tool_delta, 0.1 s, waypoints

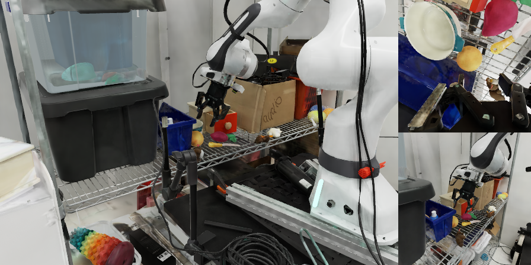R 19 456 1280, -37 93 0, 76 30 -58, 65. Camera 569, 0 37 93, 100 1 0

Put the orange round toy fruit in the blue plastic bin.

R510487518503502493499
